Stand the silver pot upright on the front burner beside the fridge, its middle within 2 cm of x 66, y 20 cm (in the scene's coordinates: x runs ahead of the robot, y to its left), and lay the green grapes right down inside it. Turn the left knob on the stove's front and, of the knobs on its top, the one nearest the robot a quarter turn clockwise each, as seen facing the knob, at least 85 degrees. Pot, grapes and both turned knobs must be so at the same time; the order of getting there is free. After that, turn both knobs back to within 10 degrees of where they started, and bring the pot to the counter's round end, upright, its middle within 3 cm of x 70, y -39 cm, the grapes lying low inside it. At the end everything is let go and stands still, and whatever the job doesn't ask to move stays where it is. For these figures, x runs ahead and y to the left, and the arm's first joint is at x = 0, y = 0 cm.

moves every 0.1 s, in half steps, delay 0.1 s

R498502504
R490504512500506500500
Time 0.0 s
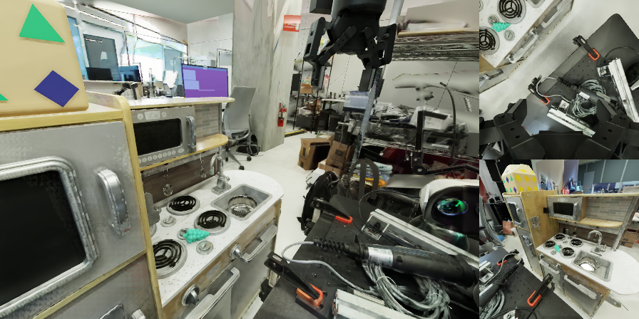C520 R547500346501600499599500514085

R476510524500512500500
R463516539500518500500
R449526551500522500500
R439534561500526500500
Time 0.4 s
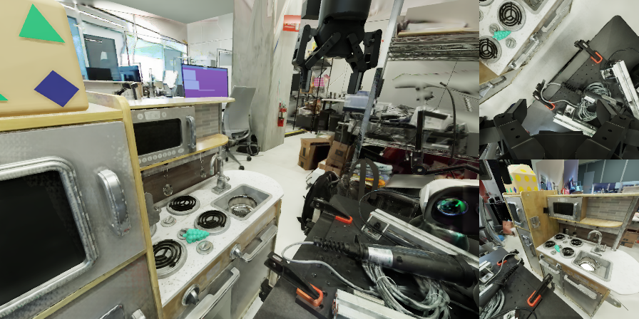C520 R543502351500600499600500506085

R425544567500530500500
R415556569500534500500
R405570571500538500500
R397584569500540498500
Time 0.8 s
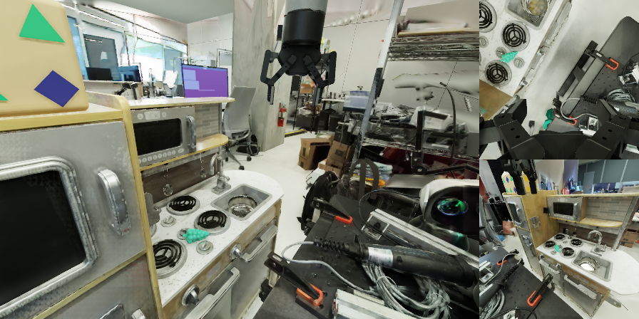C520 R529510364500600500599500486085

R389596566500542498500
R383610560500544500500
R383624552500544500500
R383636542500544500500
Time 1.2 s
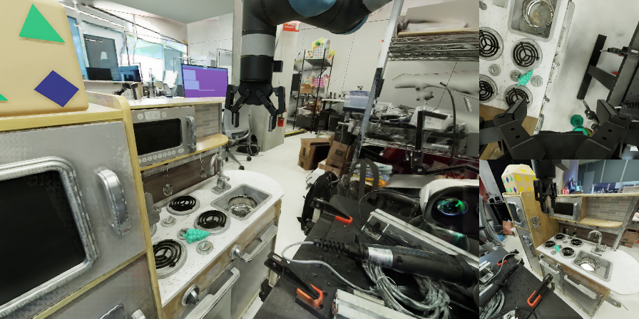C520 R508528376500600500591500460085

R386644530500544500500
R392648518500544500500
R400652507498542500500
R408652497498540498500
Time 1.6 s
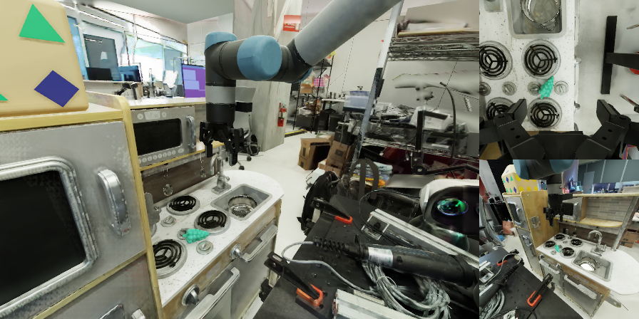C520 R488554382500600500576500436085

R418648489498538500500
R428638481500534500500
R442626477500530500500
R454612477500524498500
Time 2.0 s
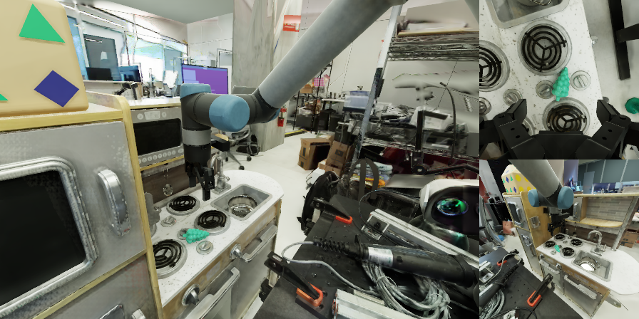C520 R473580380499600500559500419085

R466594478500520498500
R476570482500516498500
R486544486500510500500
R496520492
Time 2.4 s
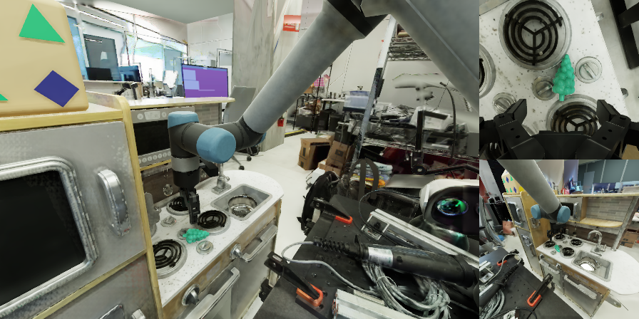C520 R466595377500600500549500413085

R500508496
R502506496
R502506496
R504504496
R504504496
R502504496
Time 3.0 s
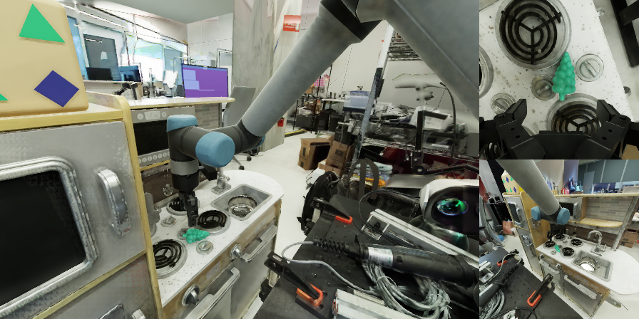C520 R466597377500600500548501412085

hold
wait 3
R500508496508504504471
R498518492518508508471
R496524494526510512472
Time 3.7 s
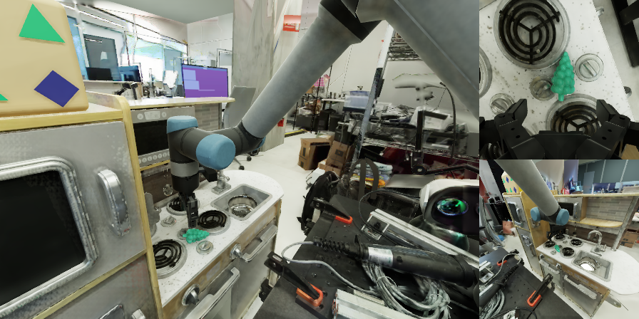C520 R466598376498600503547504412076

R498526496526510512487
R500528500526510514500
R500528500526510514500
R500530500516506508500
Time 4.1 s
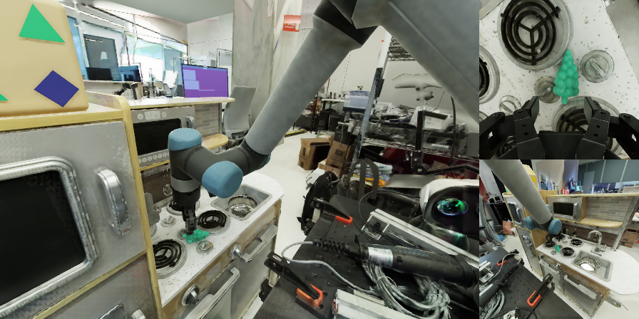C520 R465603376491598520540522411056

R500532500506502502500
R500534500
R498532502
R498518502
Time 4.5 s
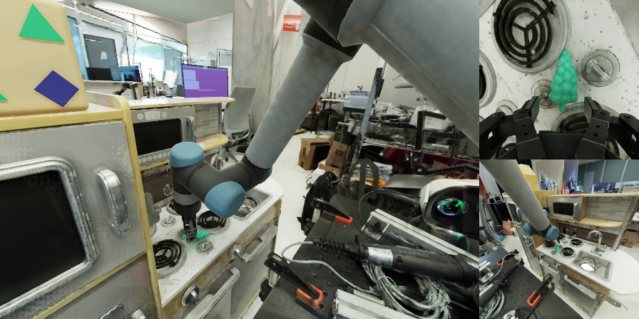C520 R465609375490596525538527411056

R498514502
R498512502
R498512502
R498508502
